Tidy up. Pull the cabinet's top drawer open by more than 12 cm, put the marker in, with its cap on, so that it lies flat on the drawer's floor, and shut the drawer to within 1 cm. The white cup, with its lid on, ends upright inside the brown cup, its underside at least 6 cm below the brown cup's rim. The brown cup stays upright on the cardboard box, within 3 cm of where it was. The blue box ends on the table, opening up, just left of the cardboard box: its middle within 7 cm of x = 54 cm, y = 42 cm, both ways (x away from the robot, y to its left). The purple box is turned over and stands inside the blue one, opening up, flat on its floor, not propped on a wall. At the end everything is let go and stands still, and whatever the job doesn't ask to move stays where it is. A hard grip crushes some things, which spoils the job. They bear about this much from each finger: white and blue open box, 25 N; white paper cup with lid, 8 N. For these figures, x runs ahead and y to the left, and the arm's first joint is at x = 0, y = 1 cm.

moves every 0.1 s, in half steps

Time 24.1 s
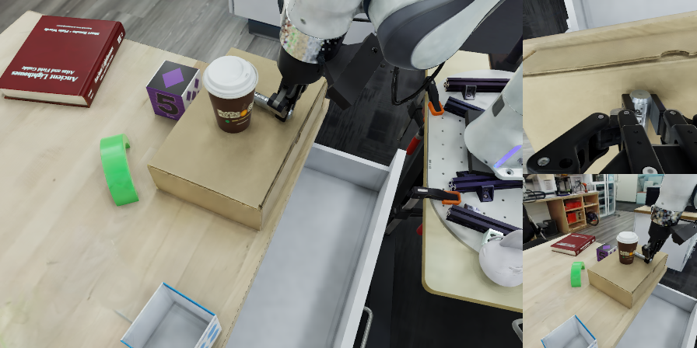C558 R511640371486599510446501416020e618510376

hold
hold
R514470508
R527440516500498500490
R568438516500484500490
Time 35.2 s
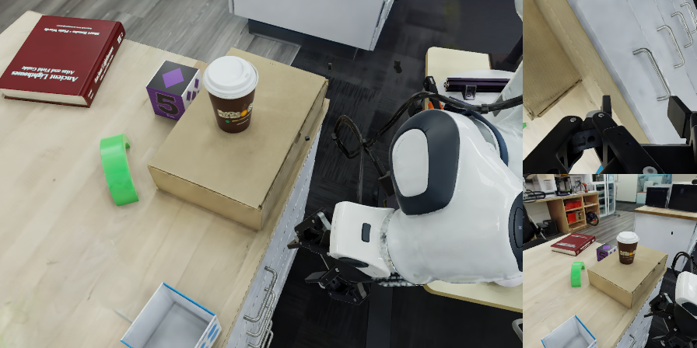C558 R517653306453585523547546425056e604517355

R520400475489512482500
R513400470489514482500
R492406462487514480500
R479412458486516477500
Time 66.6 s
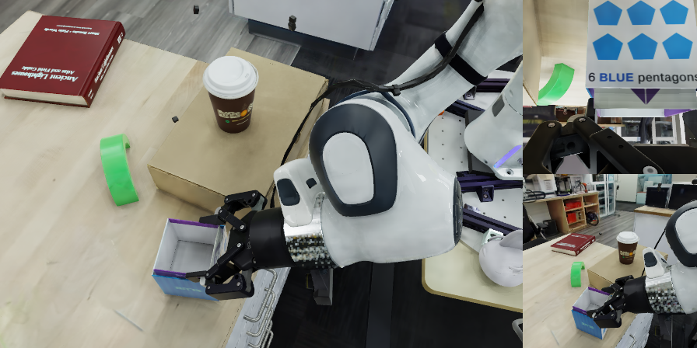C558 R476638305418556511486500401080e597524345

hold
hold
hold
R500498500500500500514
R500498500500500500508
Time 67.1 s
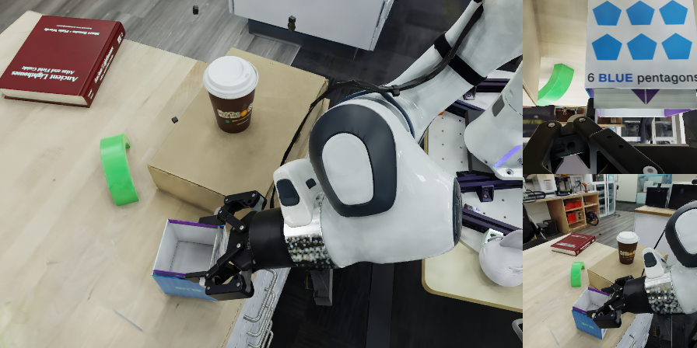C558 R476638305418556511487500401080e597524345

R500498500500500500508
R499498502
R510472501
R521446498
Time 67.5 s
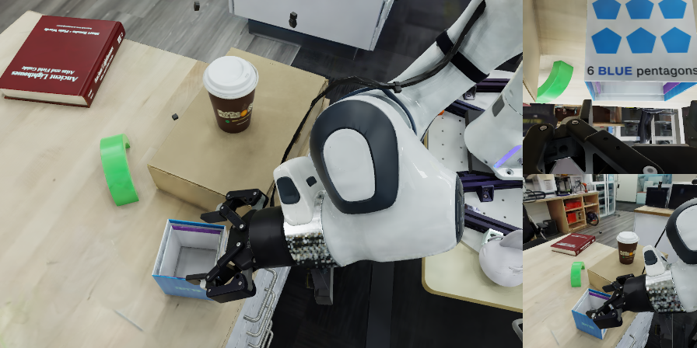C558 R476635304418556511487500401088e598523347

R543424496
R557426498
R559438497
R552446499
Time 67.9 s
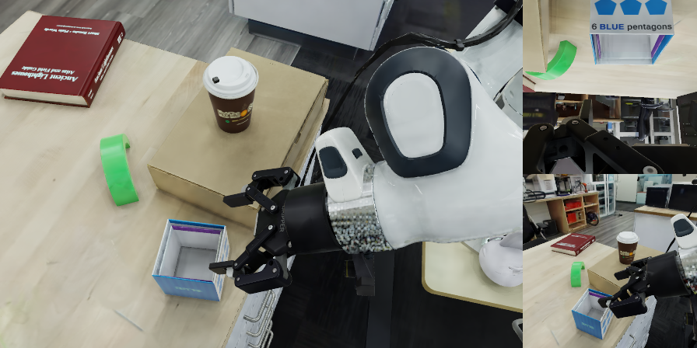C558 R487620303418556510487499401088e607515359

R529474500
R510494501
R499508502
hold
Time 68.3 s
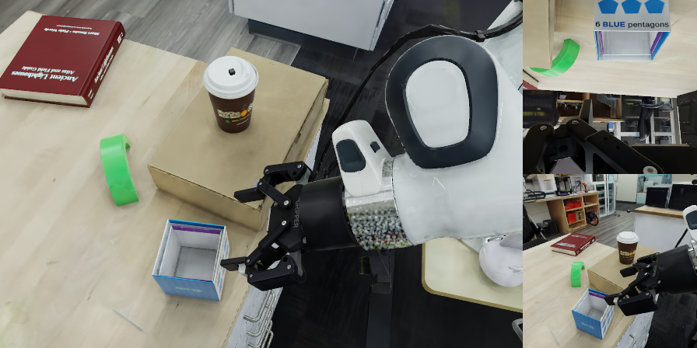C558 R489618303418556511487500401088e609514362

hold
hold
hold
hold
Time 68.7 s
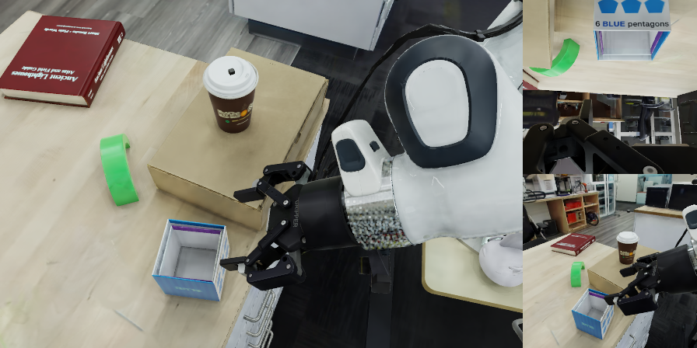C558 R489618303418556511487500401088e609514362

hold
hold
hold
hold
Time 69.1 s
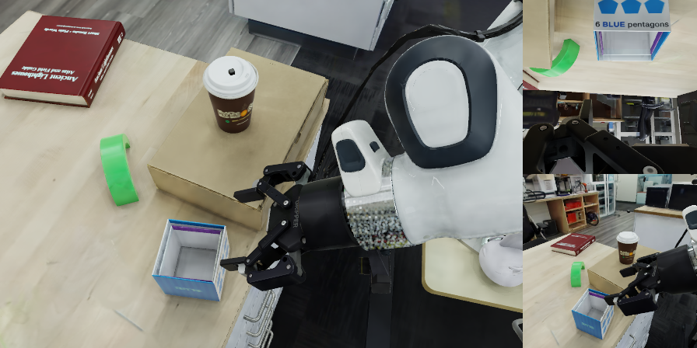C558 R489618303418556511487500401088e609514362

hold
hold
hold
hold
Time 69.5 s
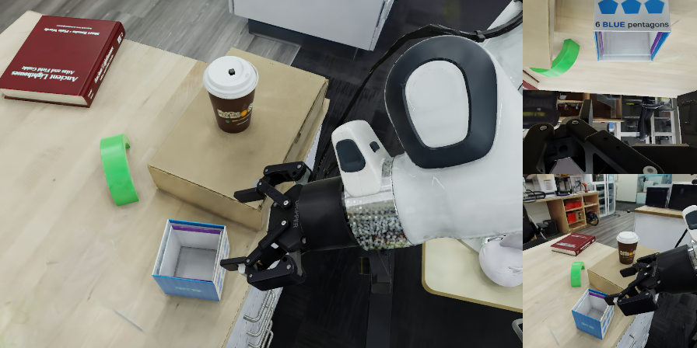C558 R489618303418556511487500401088e609514362

done
